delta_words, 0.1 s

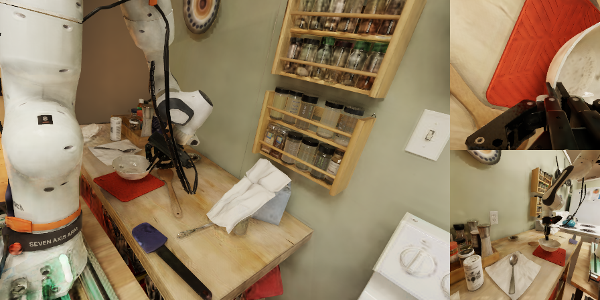R -194 453 811, -48 88 7, -87 -48 10, 7. Camera 522, 7 37 92, 98 -19 0

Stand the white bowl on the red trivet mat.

R right 1 up 15 near 12 tipnear 1 ccw 1 close 7
